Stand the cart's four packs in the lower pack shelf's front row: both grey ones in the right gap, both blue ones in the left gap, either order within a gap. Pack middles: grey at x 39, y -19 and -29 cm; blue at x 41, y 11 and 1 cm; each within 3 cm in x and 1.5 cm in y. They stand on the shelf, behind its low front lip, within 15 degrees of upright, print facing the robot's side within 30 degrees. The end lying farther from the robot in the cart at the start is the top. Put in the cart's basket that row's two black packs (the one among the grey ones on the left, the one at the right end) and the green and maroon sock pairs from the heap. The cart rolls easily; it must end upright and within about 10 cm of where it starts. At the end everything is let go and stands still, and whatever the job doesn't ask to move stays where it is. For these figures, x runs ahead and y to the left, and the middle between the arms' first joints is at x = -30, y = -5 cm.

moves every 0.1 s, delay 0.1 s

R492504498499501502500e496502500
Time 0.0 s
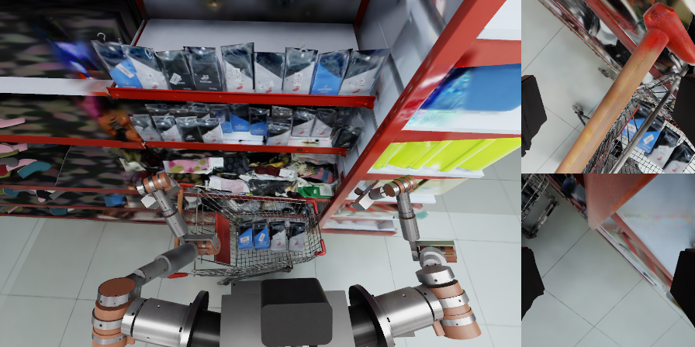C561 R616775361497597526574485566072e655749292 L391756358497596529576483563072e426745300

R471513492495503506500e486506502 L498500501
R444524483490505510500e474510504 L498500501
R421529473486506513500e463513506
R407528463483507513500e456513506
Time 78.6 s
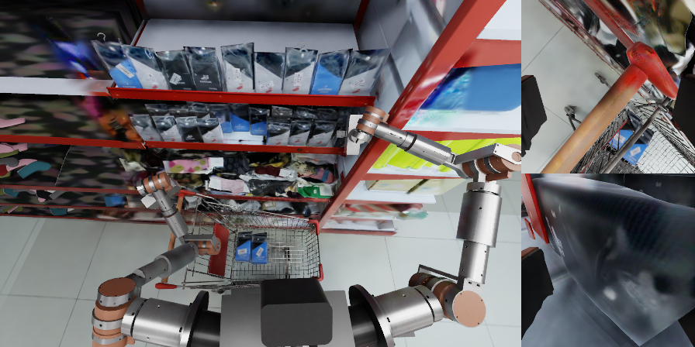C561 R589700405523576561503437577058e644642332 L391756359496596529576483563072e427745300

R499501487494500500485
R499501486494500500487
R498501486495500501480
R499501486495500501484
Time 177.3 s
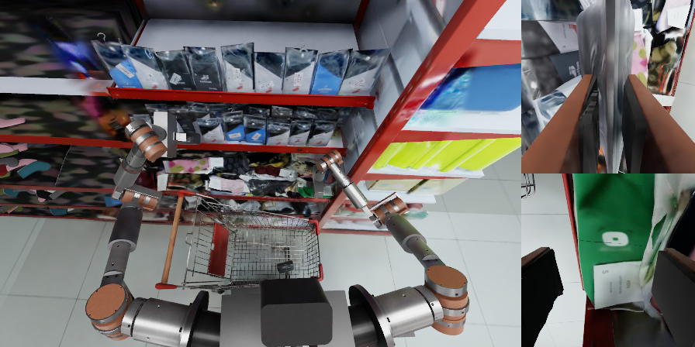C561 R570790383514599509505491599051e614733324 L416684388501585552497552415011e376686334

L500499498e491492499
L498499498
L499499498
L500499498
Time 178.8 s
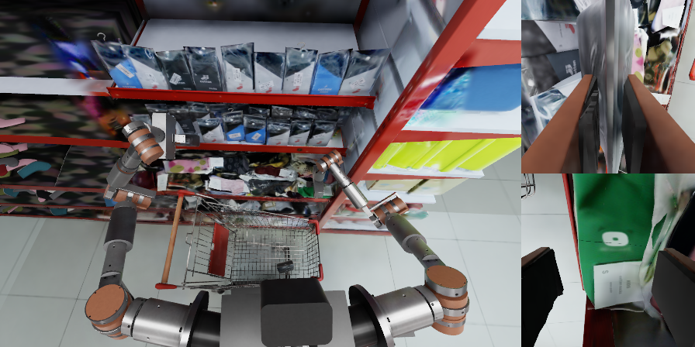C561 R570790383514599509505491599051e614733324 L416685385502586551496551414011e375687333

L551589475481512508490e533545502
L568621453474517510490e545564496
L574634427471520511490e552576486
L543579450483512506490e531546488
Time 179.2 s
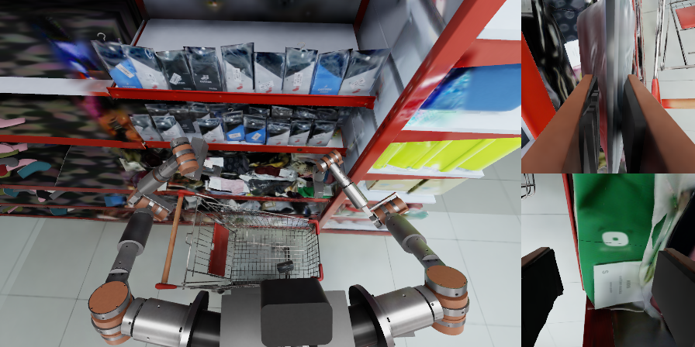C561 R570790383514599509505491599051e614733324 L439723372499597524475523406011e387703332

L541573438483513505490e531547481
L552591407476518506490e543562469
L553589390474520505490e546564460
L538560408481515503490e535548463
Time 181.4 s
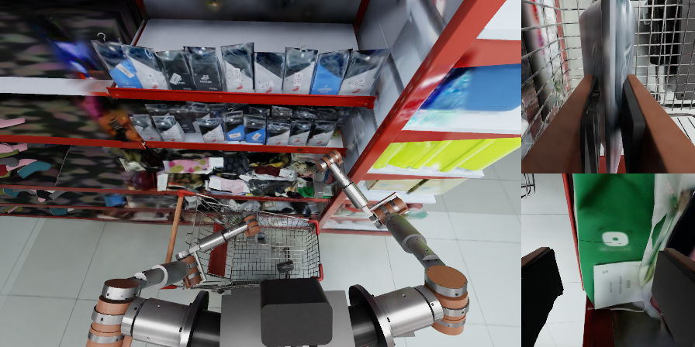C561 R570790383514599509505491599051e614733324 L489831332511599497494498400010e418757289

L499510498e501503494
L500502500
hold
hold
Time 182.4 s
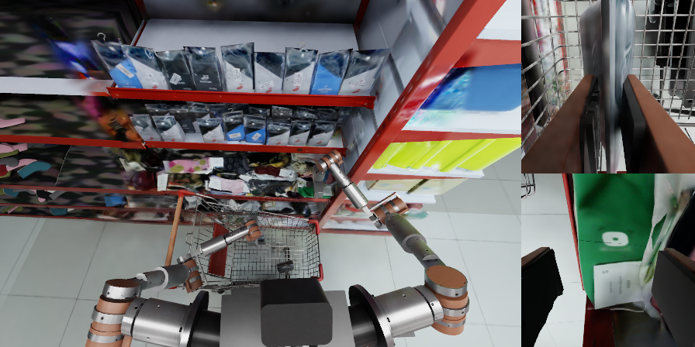C561 R570790383514599509505491599051e614733324 L489838332511599499496500400011e419758286

L499505501
L500504500
L500504499
L500503500
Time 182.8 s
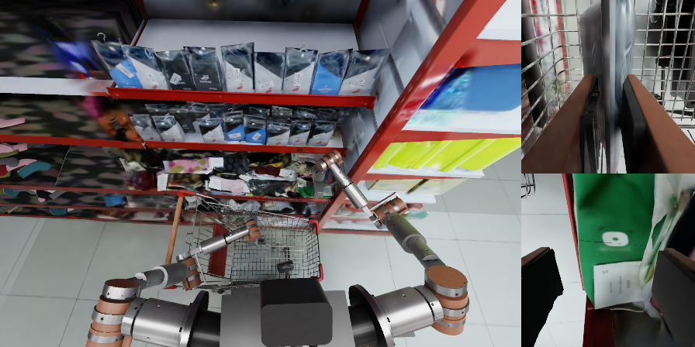C561 R570790383514599509505491599051e614733324 L489840332511599500496500400010e418757288

L501503500
L500503499
L500502500
L500502500
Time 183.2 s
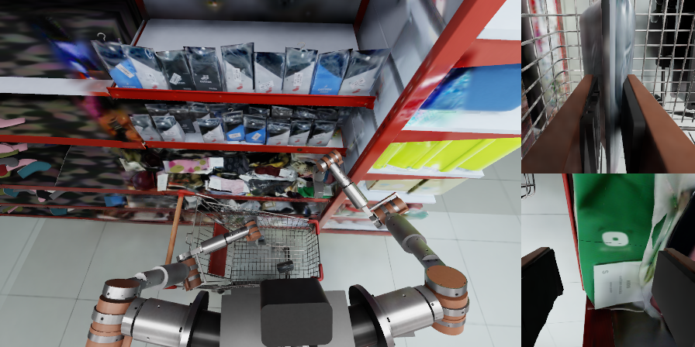C561 R570790383514599509505491599051e614733324 L489841332511599500496500400010e418757288

L500503499
L501502499
L501502500
L500503500
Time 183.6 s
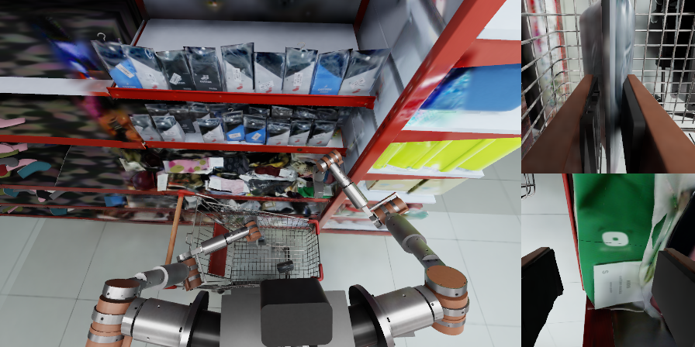C561 R570790383514599509505491599051e614733324 L489841332511599499497500400010e418757288

L500503500
L500502500e498498504
L500502500
L500502501
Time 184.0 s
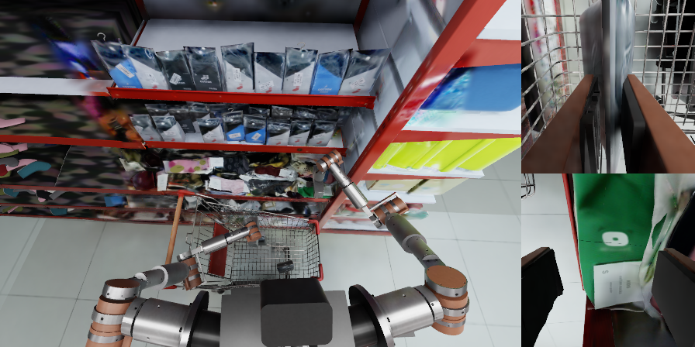C561 R570790383514599509505491599051e614733324 L489842332511599500496500400010e418757288

hold
hold
hold
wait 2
L500500499500500500517
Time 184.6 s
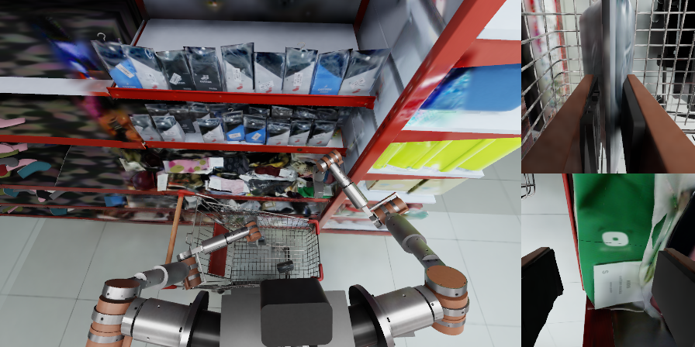C561 R570790383514599509505491599051e614733324 L489843332511599500496500400010e418757289

L500500499500500500518
L500501500500500500506
hold
hold
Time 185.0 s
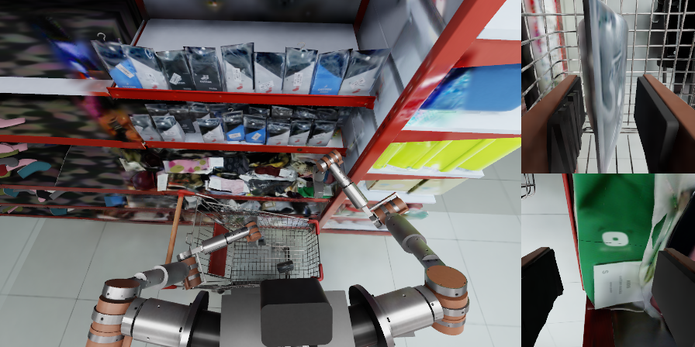C561 R570790383514599509505491599051e614733324 L489843332511599500496500400027e418757289

hold
L499498500500500500514
L499496500500500500514
L499491500500500500512
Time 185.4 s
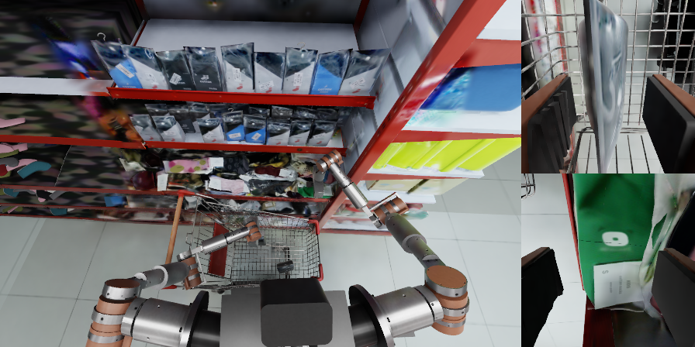C561 R570790383514599509505491599051e614733324 L489842332511599500496500400039e418757289

L499487500500500500508
L499486500
L498487501
L498487501
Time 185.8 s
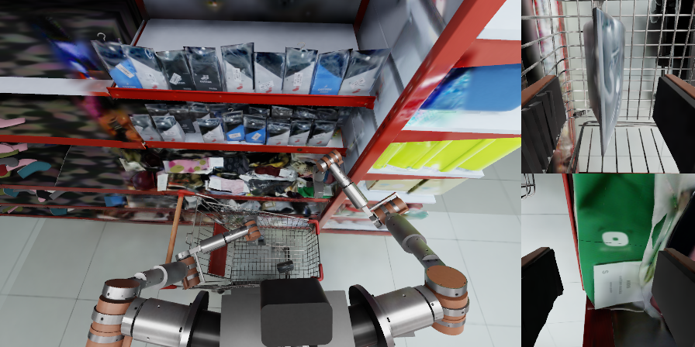C561 R570790383514599509505491599051e614733324 L489837332511599500496500400049e417757289

L499486500
L500492500
hold
hold
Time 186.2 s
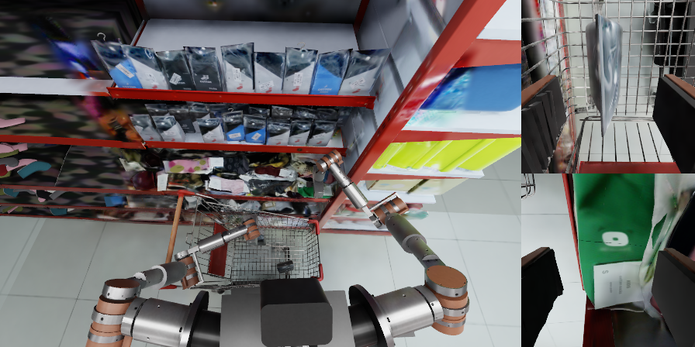C561 R570790383514599509505491599051e614733324 L488833332511599500496500400049e416756291

hold
L498489498499502502500e499494511
L492464494497509509500e498480534
L481448492497514515500e499467549
L479457495499512513500e498471540
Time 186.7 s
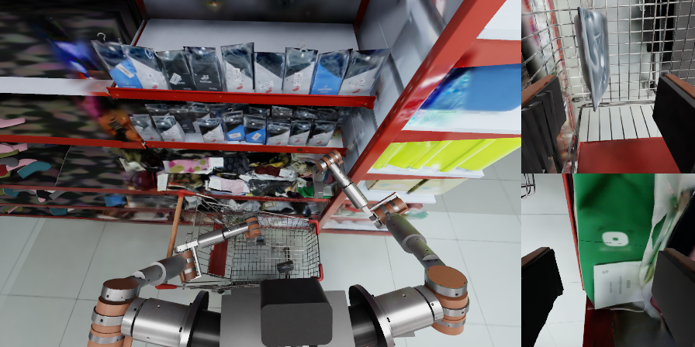C561 R570790383514599509505491599051e614733324 L484821328498600494485494401049e415752298

L488482499500505507500e499486518
L498496501
hold
hold
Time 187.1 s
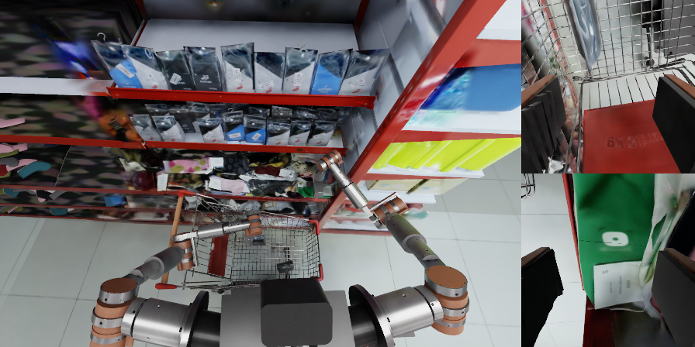C561 R570790383514599509505491599051e614733324 L481816328492600495481493402049e413745306

hold
L496494507501499499500e493496506
L485477525502496497500e477485521
L469453545504493495500e458468537
L456429556506491494500e440450546
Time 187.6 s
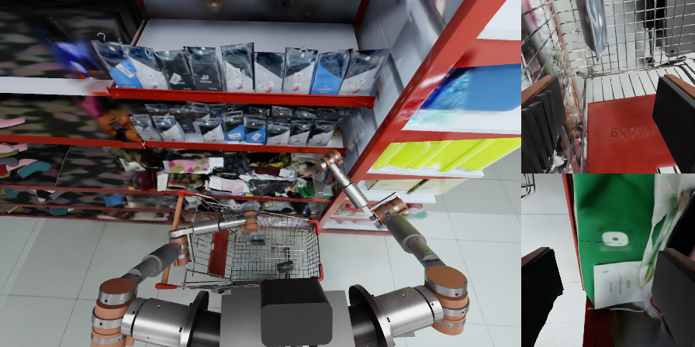C561 R570790383514599509505491599051e614733324 L475806337496600497487496401049e403737313

L447410554506491493500e430434546
L441399543507492493500e424422537
L440398527507492494500e425418523
L446409510506494495500e435425509
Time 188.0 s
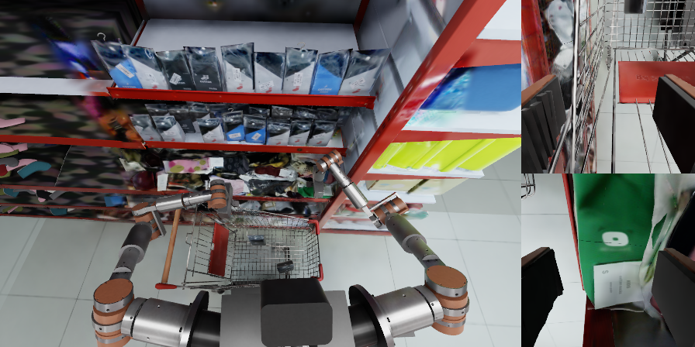C561 R570790383514599509505491599051e614733324 L454772352505600504498504400049e379715326

L457429499505495497500e449440499
L473458497503497499500e470463496
L489484499e488486498
L498497500
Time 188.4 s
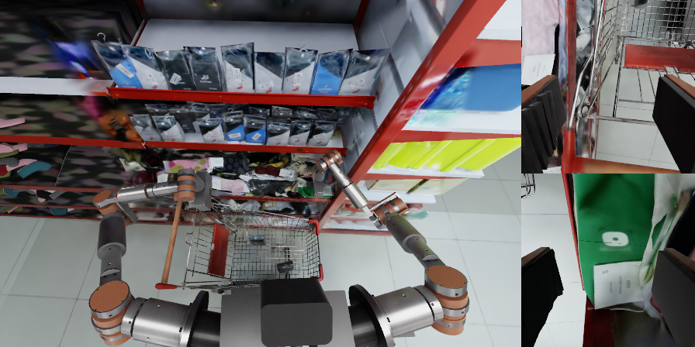C561 R570790383514599509505491599051e614733324 L440747352509599510504510401049e361693327

hold
hold
hold
R500503500500500500510
R500506500500500500510
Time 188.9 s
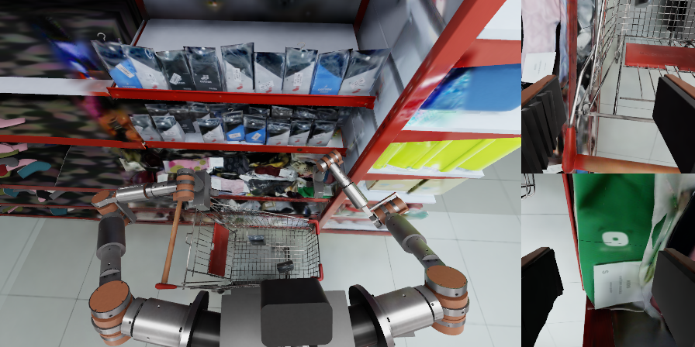C561 R570790383514599509505491599054e614733324 L439746352509599510504510401049e360692327

R500507500
R500507500
R501510501
R502513501
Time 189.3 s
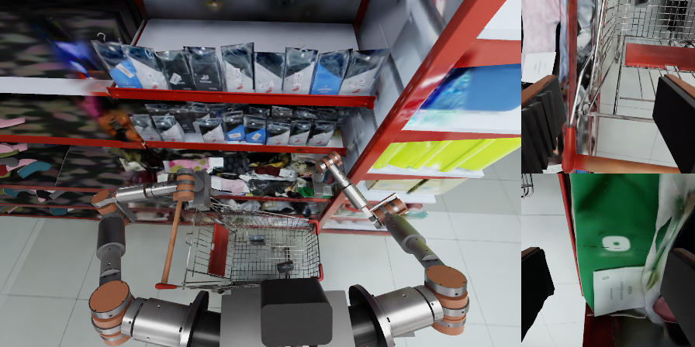C561 R570794383514599509505491599061e614734323 L439746352509599510504510401049e360692327

R502508500
R502508500
R502512501
R502514500
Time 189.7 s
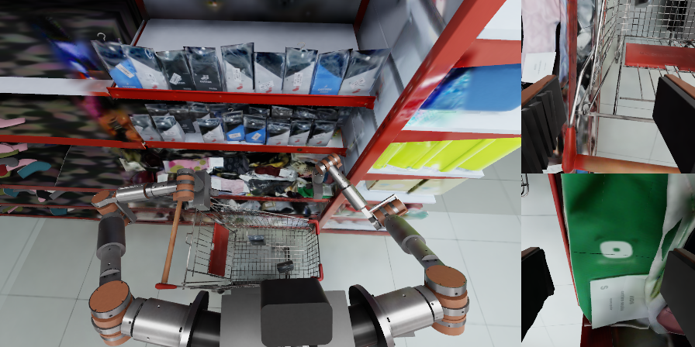C561 R571798384514599509505491599061e614735322 L439746352509599510504510401049e360692327

R502513500
R502511500
R501510500
R501508500
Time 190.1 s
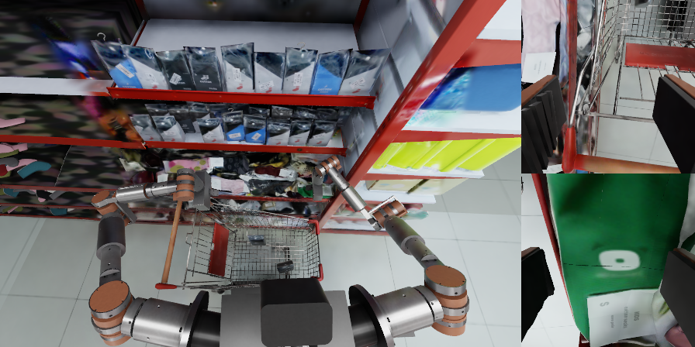C561 R572803384514599509505491599061e614736321 L439746352509599510504510401049e360692327

R501507500
R500504500500500500460
R500501500500500500460
R500500500500500500460
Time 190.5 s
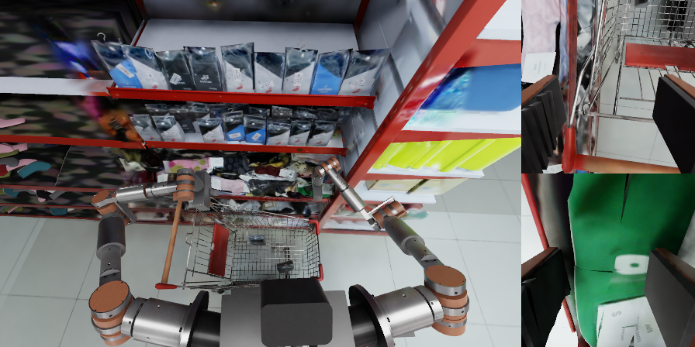C561 R572804384514599509505491599026e614736321 L439746352509599510504510401049e360692327

R500501500500500500474
R500501500499500500485
R501500500499500500486
R500500500500500500486
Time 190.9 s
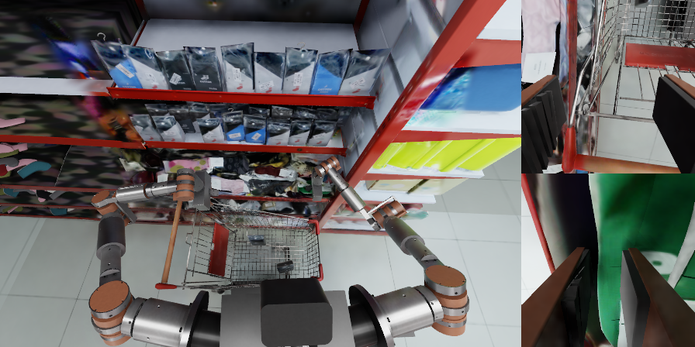C561 R572804384514599508505491599015e613736321 L439746352509599510504510401049e360692327

R500495498
R500489498
R500487498500500500488
R500487498500500500488
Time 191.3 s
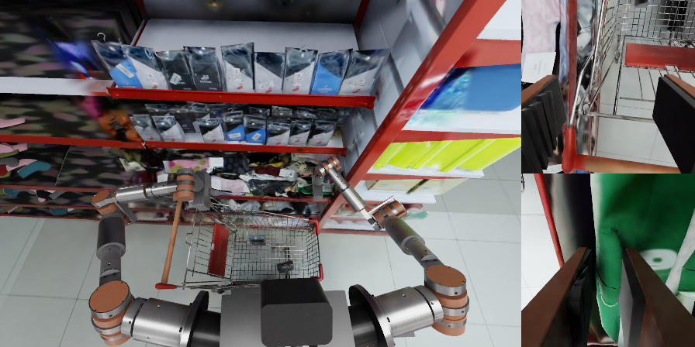C561 R572801383515599508505492600013e614736321 L439746352509599510504510401049e360692327

R500487498500500500488
R500487498
R499487497
R498488495
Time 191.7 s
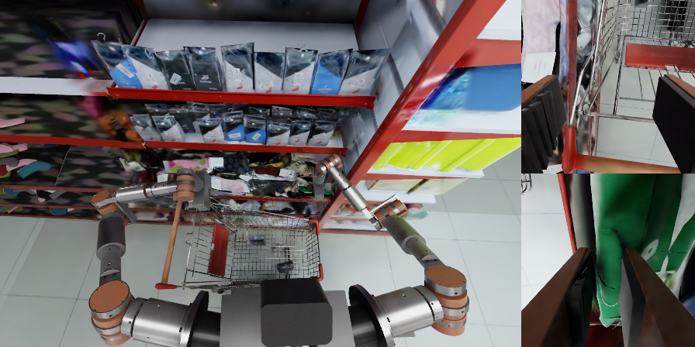C561 R572797382515599507505492600013e615735322 L439746352509599510504510401049e360692327

R498488495
R499487495
R499487495
R498488495
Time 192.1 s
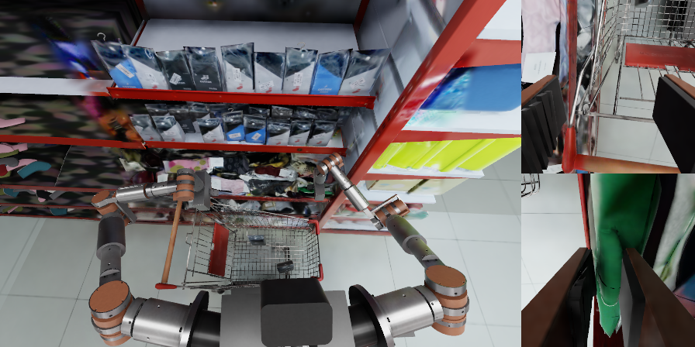C561 R572791379515599507505492600013e616734322 L439746352509599510504510401049e360692327

R498488495
R499488495
R499493497
R500498500
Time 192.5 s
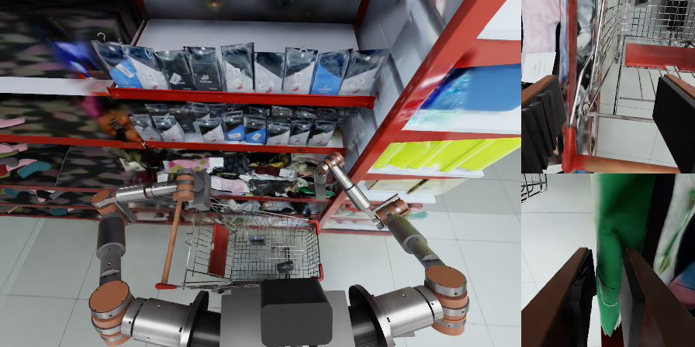C561 R571787377515599508505492600013e617734323 L439746352509599510504510401049e360692327

hold
hold
hold
R494496497501500502490e502500500
R480487490502499506490e504498501
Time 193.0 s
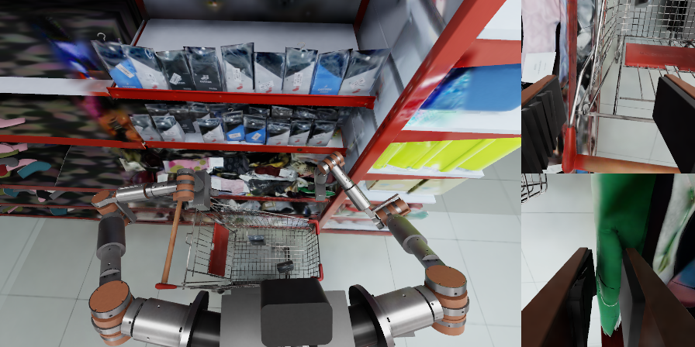C561 R570786377513599508505491599013e617734323 L439746352509599510504510401049e360692327

R465476479503499510490e507496502
R456467464503498513490e510494503
R455464448500495514490e512493504
R461466434498494513490e512492504
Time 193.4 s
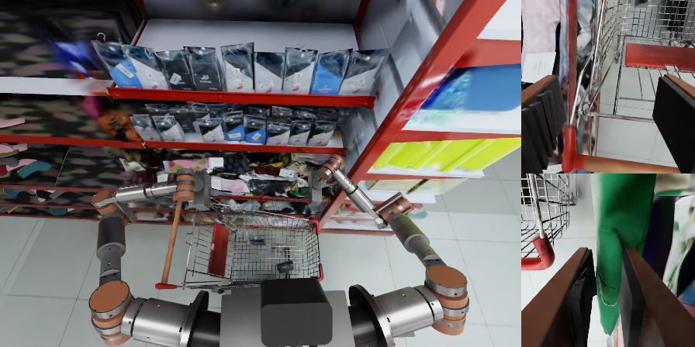C561 R553773361494599509504491600013e621732324 L439746352509599510504510401049e360692327

R473470427496493510490e512492504
R486477429494492506490e511493504
R495484441495493504490e508494503
R500491464497496502490e506497501
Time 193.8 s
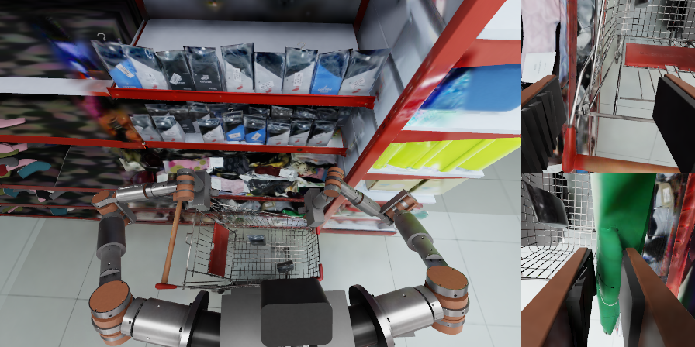C561 R546764334484599501496498600013e624729325 L439746352509599510504510401049e360692327

R501497487e502498501
R500500498
hold
hold
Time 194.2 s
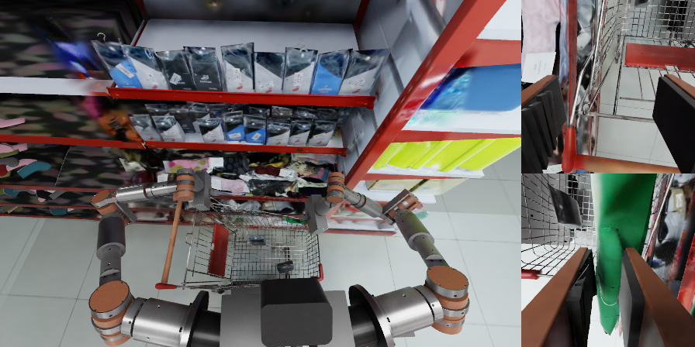C561 R547762328483598499494500600013e626729326 L439746352509599510504510401049e360692327

hold
hold
R497505501499501500490e499502499
R488521502498503501490e496508494
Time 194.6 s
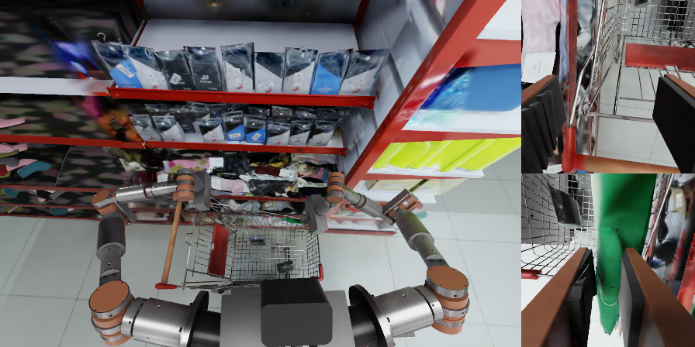C561 R546763328483598499494500600013e625730325 L439746352509599510504510401049e360692327

R480542504496505500490e492516489
R476564503495506499490e488523483
R476583501496507498490e486527478
R482597495497506496490e485529474
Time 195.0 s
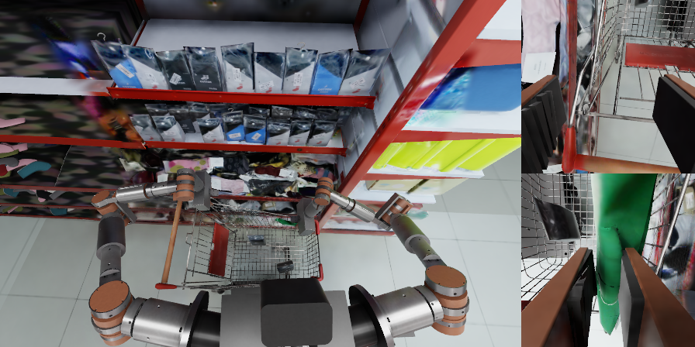C561 R536788331483598496504505600012e621737319 L439746352509599510504510401049e360692327

R491604487498504494490e484528472
R500604481500501492490e484527471
R509597476502499492490e485524471
R512581474503497493490e489519475
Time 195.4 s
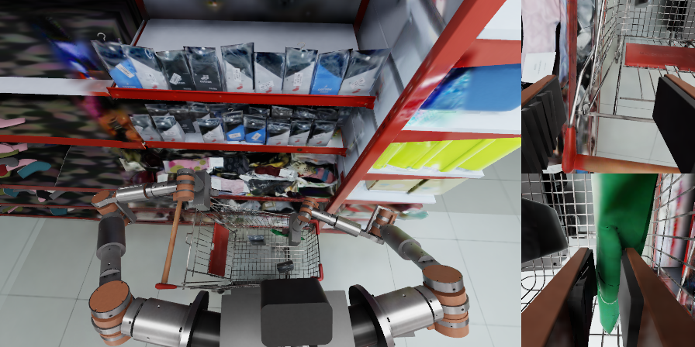C561 R535831325492600498507503600012e616747308 L439746352509599510504510401049e360692327

R513561477502496494490e491514480
R508536485501497496490e494508488
R503513493e498503495
R501502498
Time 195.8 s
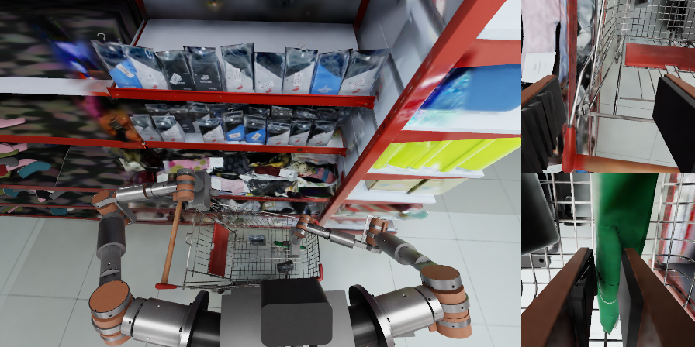C561 R539848318498600500503500600012e613752302 L439746352509599510504510401049e360692327

hold
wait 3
R500506501
R501510503
R502508503
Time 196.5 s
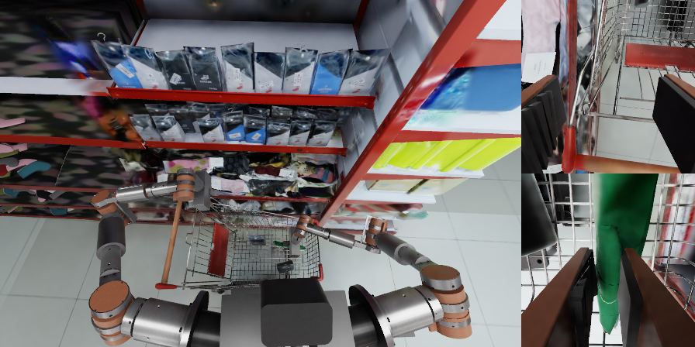C561 R539849319498600500503500600012e613752301 L439746352509599510504510401049e360692327

R501507503
R501508504
R502508505
R501505503
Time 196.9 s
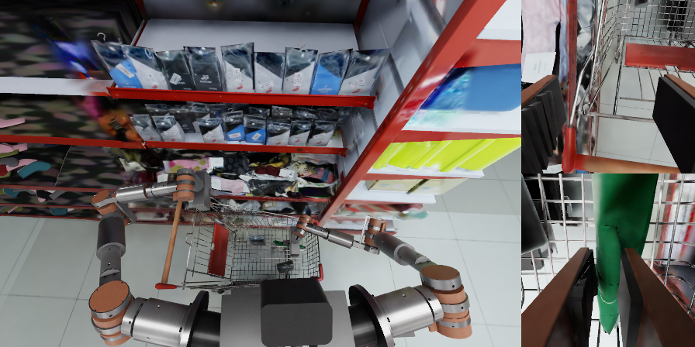C561 R540853321498600500503500600012e611752301 L439746352509599510504510401049e360692327

R501504503500500500514
R501505505500500500510
R501505505
R501504503
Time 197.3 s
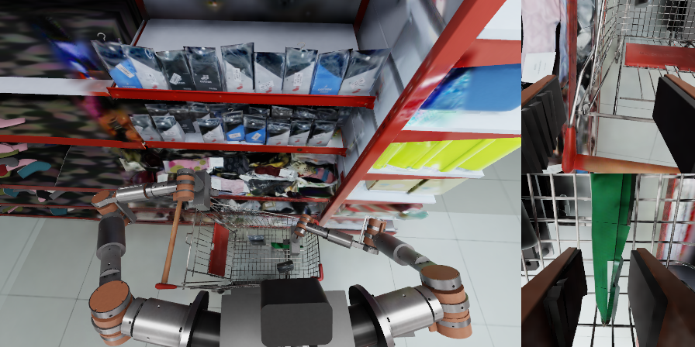C561 R540855323498600500503500600023e610752301 L439746352509599510504510401049e360692327

R501502503500500500518
R500501503500500500518
R499496501500500500538
R499491498500500500532
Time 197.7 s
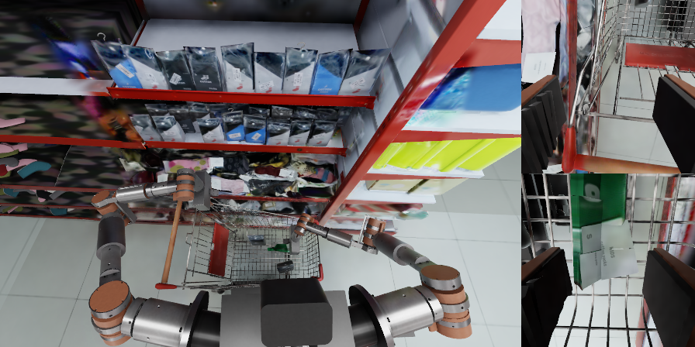C561 R540855324498600500503500600050e610752301 L439746352509599510504510401049e360692327

R499489497500500501513
R499489497
R499493499
R500498500
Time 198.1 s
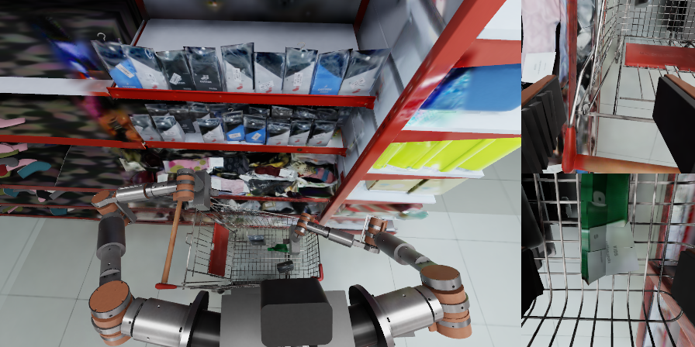C561 R539851322497600500503500600073e612752302 L439746352509599510504510401049e360692327

hold
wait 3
R489489504501500502500e497498502
R464462512503498507500e492494508
R439429520505495512500e486489515
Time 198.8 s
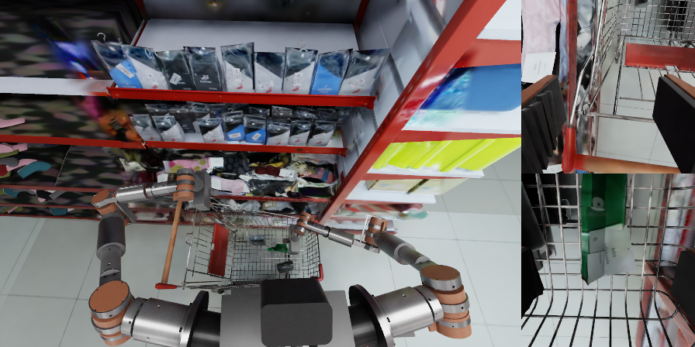C561 R534844324493600502502499600073e610750304 L439746352509599510504510401049e360692327

R428404522507494516500e482485518
R433397518509494517500e483484518
R448409511509494514500e485486516
R470440505506496508500e489490510
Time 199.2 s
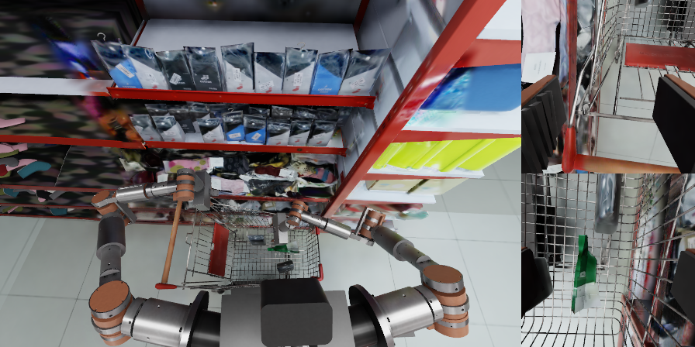C561 R509809330473596509495489599073e605746309 L439746352509599510504510401049e360692327

R489476502502498503500e496496504
R498496501
hold
hold
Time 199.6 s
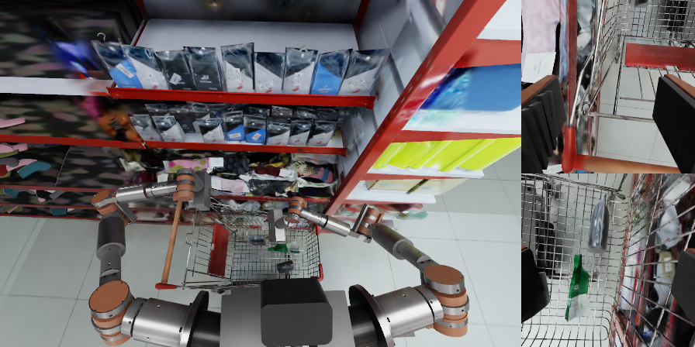C561 R503798330467594511493486599073e602743311 L439746352509599510504510401049e360692327

hold
R500497512501501500500e499498502
R502491545505505499500e493491509
R506481584509509498500e487483516
R513470608511512497500e482475522
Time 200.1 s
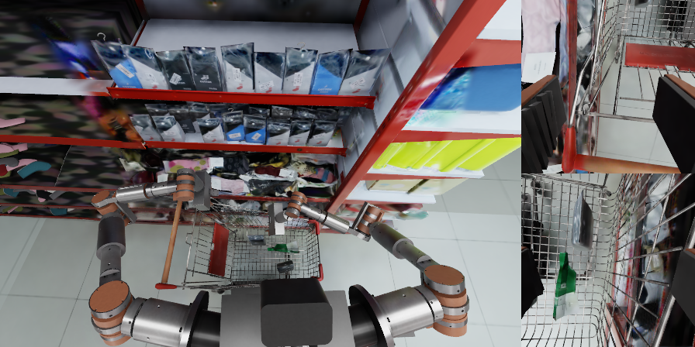C561 R504795349470593520500479598073e599739315 L439746352509599510504510401049e360692327

R521463613511513496500e480469524
R527461604509512496500e481467523
R528463585506510497500e483468520
R524471561504508498500e487474515
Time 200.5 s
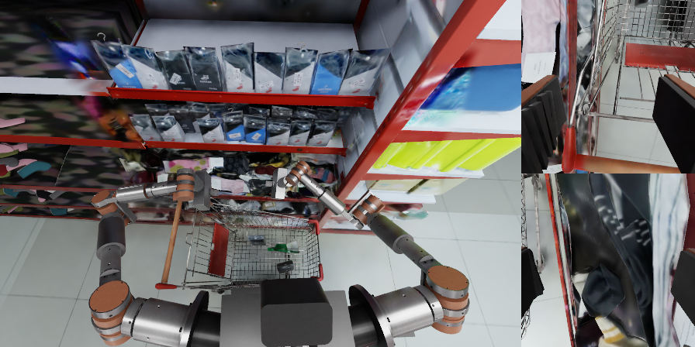C561 R513780393480591536514466593073e592729323 L439746352509599510504510401049e360692327

R515482535502505498500e491483509
R506492513e496492504
R500498502
hold
